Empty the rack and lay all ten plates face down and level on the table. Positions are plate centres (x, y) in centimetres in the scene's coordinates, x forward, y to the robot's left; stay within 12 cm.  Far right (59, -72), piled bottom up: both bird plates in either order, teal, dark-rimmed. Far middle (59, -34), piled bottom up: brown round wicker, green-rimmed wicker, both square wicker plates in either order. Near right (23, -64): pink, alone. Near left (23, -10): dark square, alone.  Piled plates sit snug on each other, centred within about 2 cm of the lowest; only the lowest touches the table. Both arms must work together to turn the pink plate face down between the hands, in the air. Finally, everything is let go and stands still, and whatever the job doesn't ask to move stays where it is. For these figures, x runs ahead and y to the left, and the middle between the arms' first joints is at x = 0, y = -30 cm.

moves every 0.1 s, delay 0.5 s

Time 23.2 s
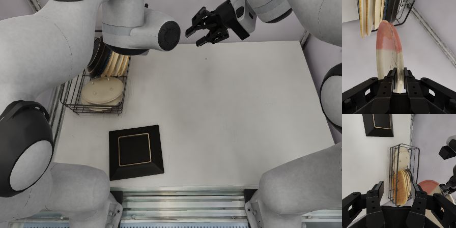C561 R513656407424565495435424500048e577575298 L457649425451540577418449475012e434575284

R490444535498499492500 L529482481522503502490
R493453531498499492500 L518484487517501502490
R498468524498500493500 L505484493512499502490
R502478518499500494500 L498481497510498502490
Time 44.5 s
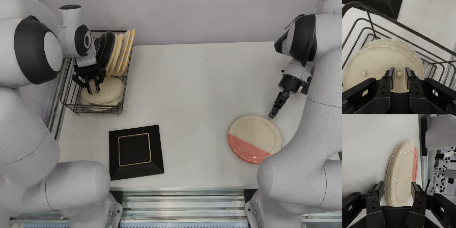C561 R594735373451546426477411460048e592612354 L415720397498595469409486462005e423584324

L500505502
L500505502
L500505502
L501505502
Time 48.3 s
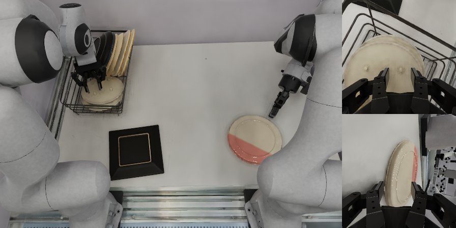C561 R594735373451546426477411460048e592612354 L414719399498595469409486461038e423584325

L501507498
L501507499
L501506500
L501506500
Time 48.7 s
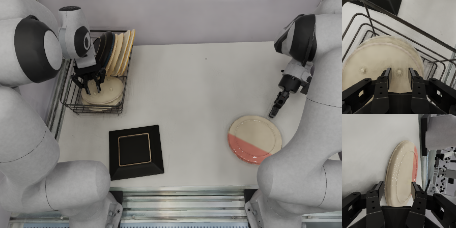C561 R594735374451546426477411460048e592612354 L414722397498595470409486461030e423584325

L501505500
L501505500
L501505499
L501503499
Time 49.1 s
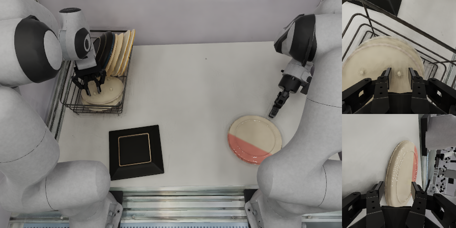C561 R594735373451546426477411460048e592612354 L414722397498595470409486461030e423584325

L500502499
L500502499
L500502499
L500502499500500499470
L501502499500500499470
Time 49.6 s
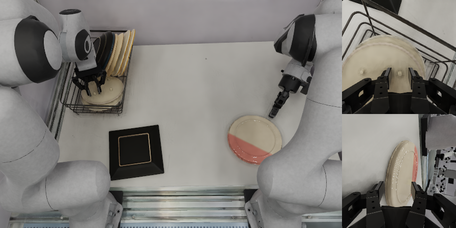C561 R594735374451546426477411460048e592612354 L414723397498596472409487461030e423584325

L501502499500500499470
L501502498499500499485
L501503498499500499493
L501503498499500499492
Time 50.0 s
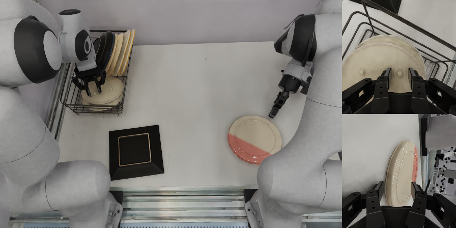C561 R594735374451546426477411460048e592612354 L414723397498596472409487461030e423584324

L501503498499500499492
L501503498
L501503498
L501503498
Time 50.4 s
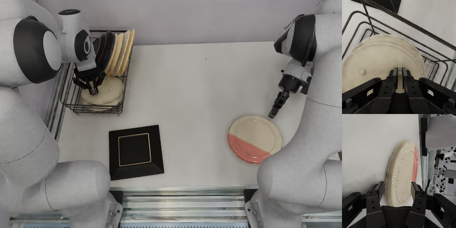C561 R594735374451546426477411460048e592612354 L414723397498596473409487461008e423584324

L501502498
L501502498
L501502498
L502502498
L502502498
L502502498
L502502498
L502502498
L502502498
R500494500 L501501495
R501488501 L501499492
R501471502 L501493492495499500492
R502454503 L501488492491499500492
R502436504 L501481493485499501492
R502426505 L501474499482499501492
R499426512502504498500 L501469507480500502492
R496430518502508496500 L501468515480500502492
R490443528501514495500 L500470510485500502492
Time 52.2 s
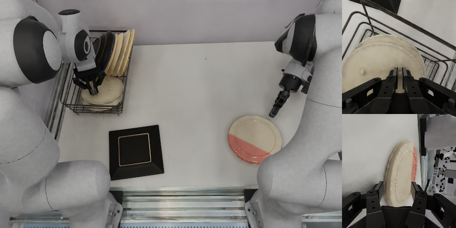C561 R594733374451546426477411460048e592611354 L414723397498596472409487462008e423584324

R484454537501519496500 L499472504490500503492
R481463542501522496500 L498473493496500503492
R481467545501523496500 L497471484500500503492
R481468545500524496500 L497463477508500502492
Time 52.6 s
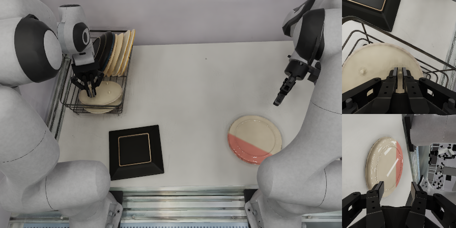C561 R594715378449546428476411461048e592603348 L414717391499590456409481464008e423585325

R482466546501524496500 L496454469514500502492
R482466547501525496500 L495444465525500501492
R482466547502525495500 L495437462533500500492
R482466547502525495500 L520447465530505498492
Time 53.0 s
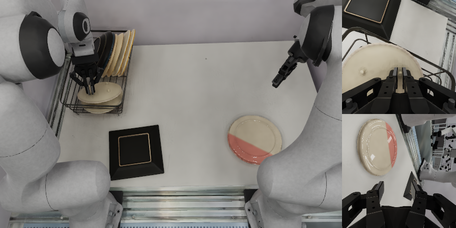C561 R589701391438551440464414464048e591597343 L414712391499585447408478466008e423586327

R482466546502525494500 L546460469525511497492
R481466546502525494500 L572478478518517497492
R480467546502525494500 L589491488513521498492
R481469540501523495500 L597499495509524498492
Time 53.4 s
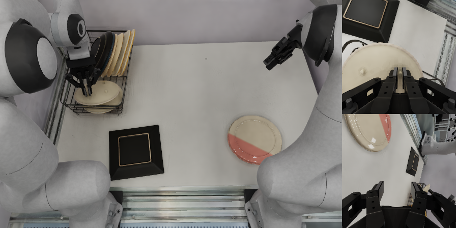C561 R583692406427553457454415475048e591596341 L414705385499590457408482464008e424580313

R483472535501521496500 L597501499508524498492
R488479523501516497500 L595504503508524498492
R492485514501512498500 L593507506507523497492
R496492504500508499500 L592515511506523497492
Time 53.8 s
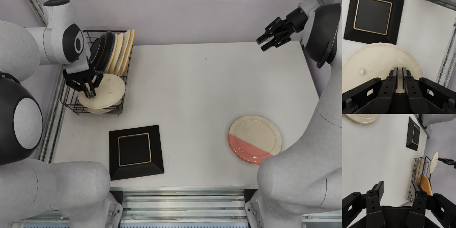C561 R577683423421557478444418487048e590592337 L426695376499598479404493472008e428575285

R498496498500505499500 L593523514505522497492
R499498495500503500500 L593531520504522496492
R499498494 L595536525503522496492
R499497494 L593540529503521497492
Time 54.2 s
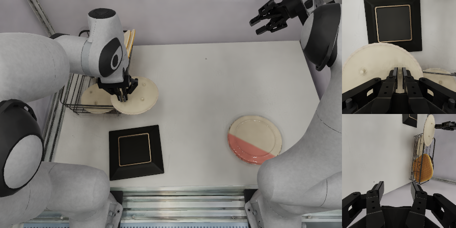C561 R572675435421561494439421497048e587590334 L454698373496599487400496497008e431575282

R499497494 L592543532504522498492
R499497494 L583544531504518498492
R499496495 L576544529503515498492
R499497497 L555542524502509499492
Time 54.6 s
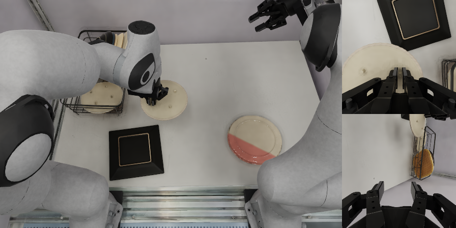C561 R571675437421561497439421499048e587589334 L479706373497600495402498520008e435576291

R499498499 L537539521502504500492
L522531519
L514523518503499501492
R502502501 L511515517504499501492
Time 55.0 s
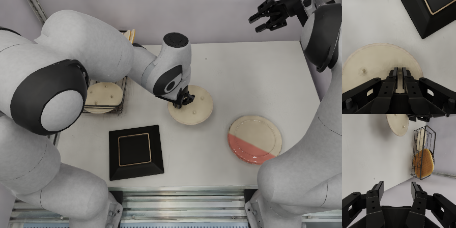C561 R572675436421561498439421500048e586588333 L502719377500600498409500542008e443580311

R502502501 L512509517504499501492
R502502501 L512505516504498501492
R502502501 L513503515504498500492
R501502501 L512500515504498500534
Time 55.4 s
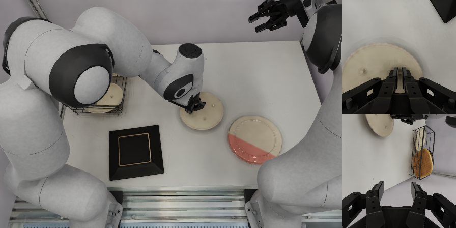C561 R571673435421561499439421500048e586587331 L511732379501600497412502548008e449588325

L512498515504499501534
L511497515504499501534
L511497514504499501523
L510497514504498501512
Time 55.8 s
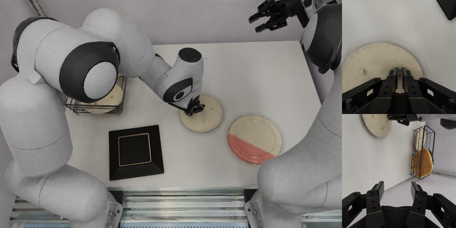C561 R571674435421561499439421500048e586587331 L511737379500600497413502548008e450590328

L509499511503498501500
L506500507
L503502503
L500502501
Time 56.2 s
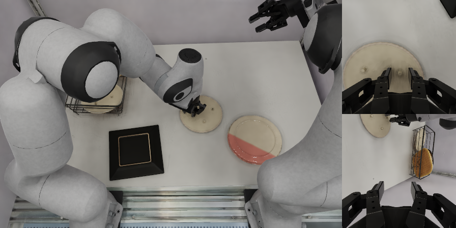C561 R571674435421561499439421500048e587587331 L512737380501600498413502549036e451591329

R500499501 L498501500
R500499501 L497499499
L498498499
L498498499
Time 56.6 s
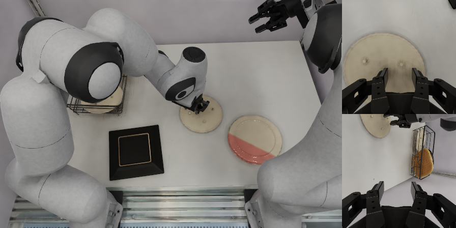C561 R571674435421561499439421501048e587587331 L514736383501600501412500547042e452592329

L498498499
L498498499
L499498499
L499497499
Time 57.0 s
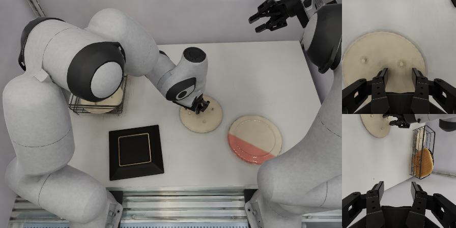C561 R571674436421561499439421500048e587587331 L514737383500600501412500547042e452592330

L499497499
L499497499
L500497500
L500497500
L500497499
L499498499
L499498499
L499499499
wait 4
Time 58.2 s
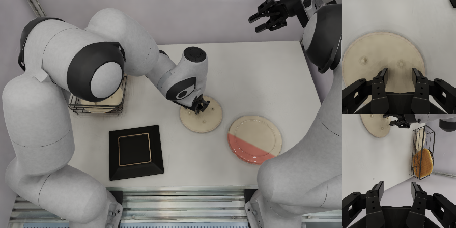C561 R571674435421561499439421500048e587588332 L514737383500600501412500547042e452592330

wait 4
L499493499
L499487499
L496468500
L493453501499498500500
L471446504498493500500
L450446508497488500500
L429453510496484500500
L417460511496481500500
